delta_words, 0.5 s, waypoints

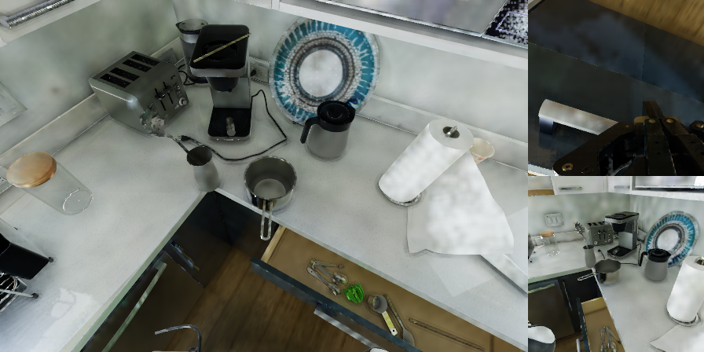R 346 854 -50, 22 89 40, -97 16 19, 0. Camera 763, 0 83 56, 100 0 0

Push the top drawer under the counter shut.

R right 43 up 16 away 75 tipaway 1 cw 2 tipright 3 close 1
